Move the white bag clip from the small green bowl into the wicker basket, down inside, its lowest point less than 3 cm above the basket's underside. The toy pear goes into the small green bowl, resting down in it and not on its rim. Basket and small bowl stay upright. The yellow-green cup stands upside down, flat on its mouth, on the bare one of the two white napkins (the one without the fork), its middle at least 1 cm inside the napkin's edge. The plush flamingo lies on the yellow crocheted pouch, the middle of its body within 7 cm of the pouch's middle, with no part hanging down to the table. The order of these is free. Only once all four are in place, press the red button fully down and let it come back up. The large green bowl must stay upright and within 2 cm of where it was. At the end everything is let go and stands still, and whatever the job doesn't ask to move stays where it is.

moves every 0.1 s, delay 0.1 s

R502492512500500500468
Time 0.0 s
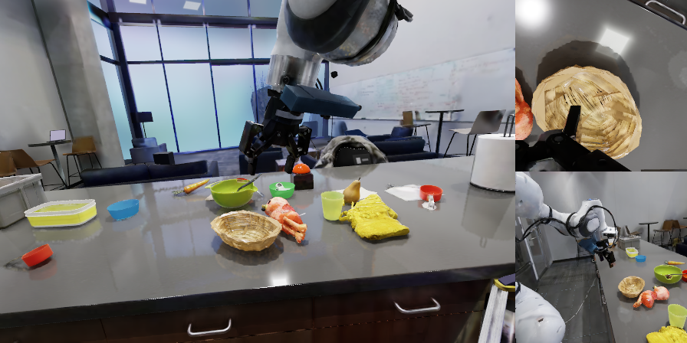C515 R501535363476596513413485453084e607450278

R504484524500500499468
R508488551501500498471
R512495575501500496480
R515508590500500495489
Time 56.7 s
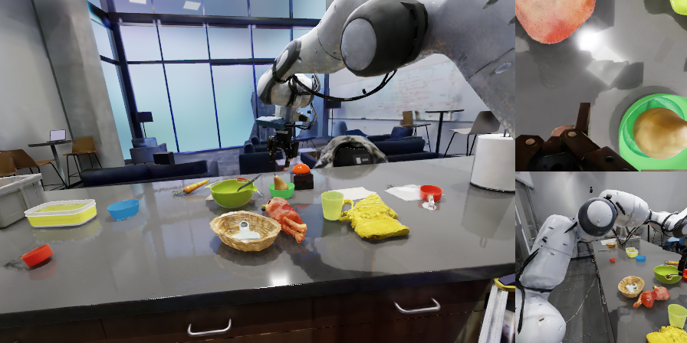C515 R515555462484599501430488570073e559471346

R491515406506437491500
R492517417504442492500
R494519428503447494500
R497520447501458496500
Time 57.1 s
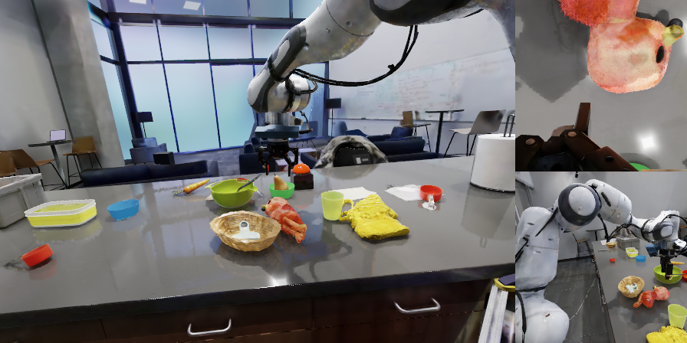C515 R511561437498600500401498514073e561461334

R500521462501467497500
R502515476501478499500
R501508484501486501500
R500503488501491502500
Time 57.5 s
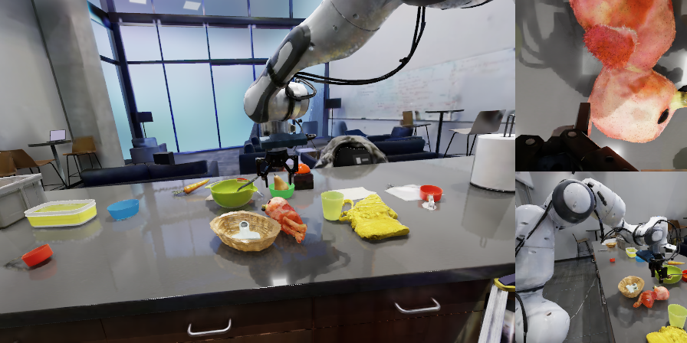C515 R511565431503600499400503491073e563459331

R499499490501493503500
R499499490501494503500
R499499490501495503500
R500500490501496502500
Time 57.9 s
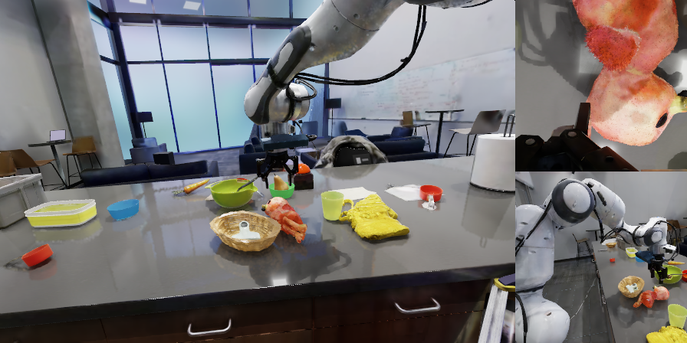C515 R511566430502600500401502487073e563458330

R501500491
R501501495
R501501498
hold
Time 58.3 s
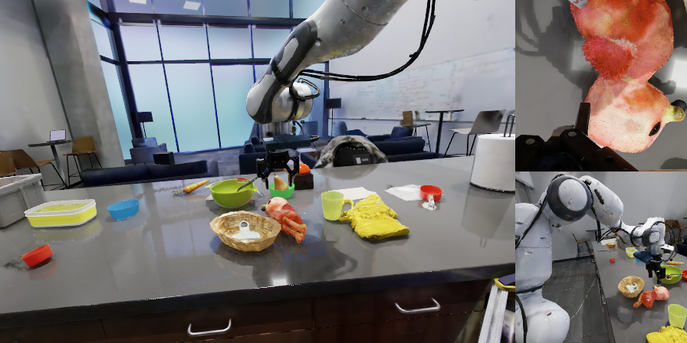C515 R511565428500600500401500484073e565457329

R500501502
R500501503
R500501503
R500501503
R500501503
R500501503
R500501503
R500501503
R499501503
R499501502
R499501502
R499500502
hold
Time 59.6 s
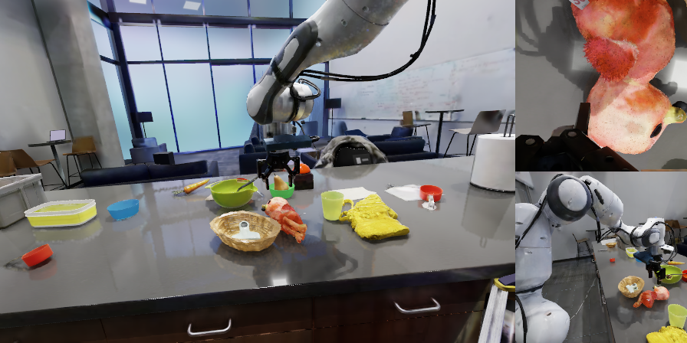C515 R512566428500600501401501484073e565457329

hold
hold
hold
hold
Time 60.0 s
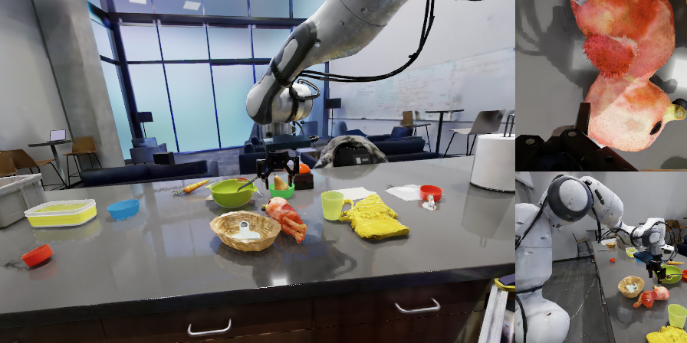C515 R511566428501600501401501484073e565457329

hold
R501513500499501500511
R502526501500501500511
R502541502499501500508
R501551502
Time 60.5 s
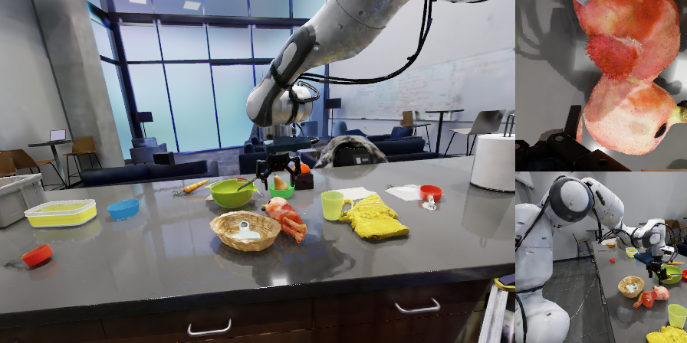C515 R512570429502600501401502485084e563458331

R498552500
R497549499
R496541498499500503500
R496533497499499504500
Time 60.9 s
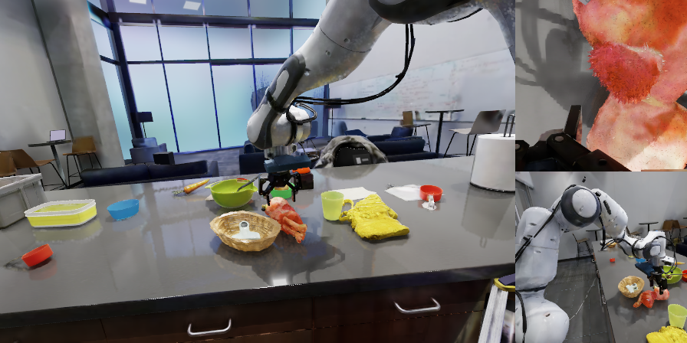C515 R513583430504600500401504486084e559462334

R496526497499499504500
R497522497499499504500
R497514496500499503500
R497508496500499503500
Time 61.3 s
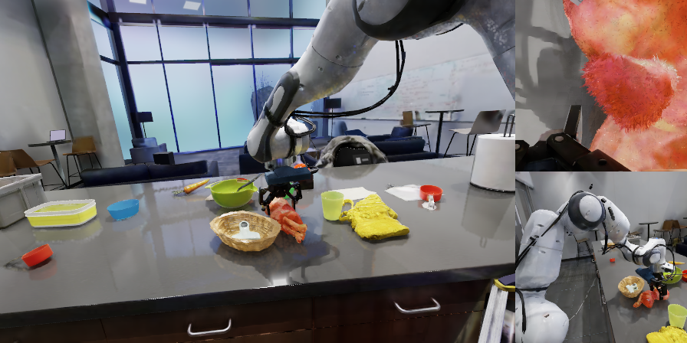C515 R513592430503600500401503486084e556465337

R497503496500499503500
R497501495499499504500
R497500495499499504500
R497500495499499504500
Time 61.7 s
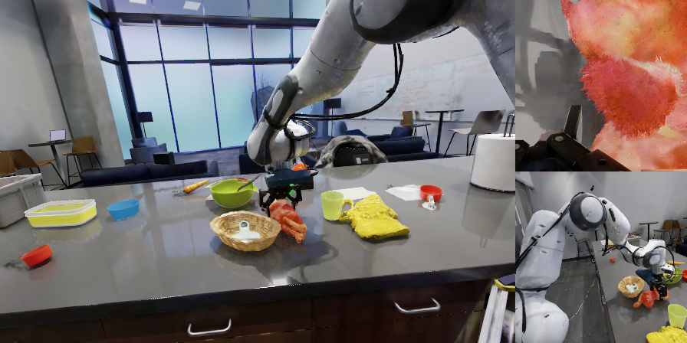C515 R513593430503600500401503485084e555466338

R498500496
R499499496
R500498496
R500497497
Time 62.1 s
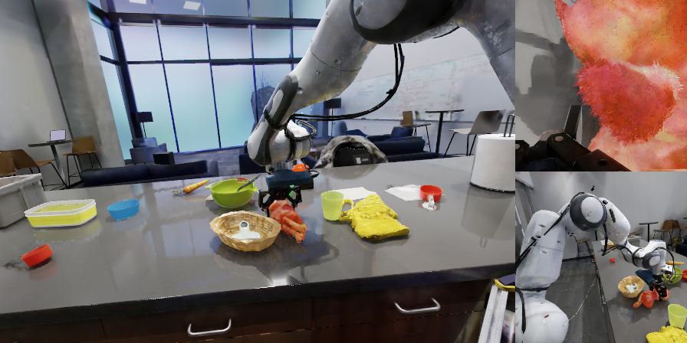C515 R512594430501600500401501485084e556466338

R500497498
R500497499
hold
hold
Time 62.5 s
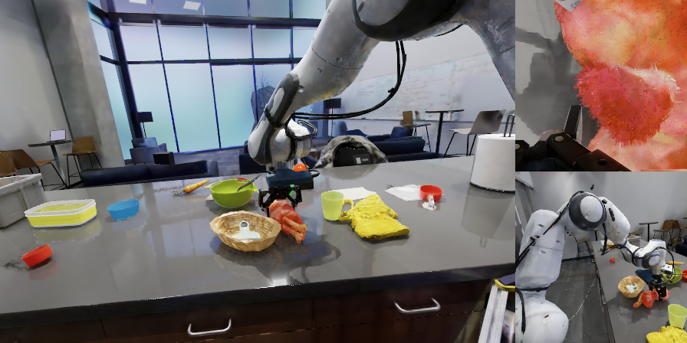C515 R512593429500600500401500485084e556465338

hold
hold
hold
R500501500500500499460
R500501500500501499460
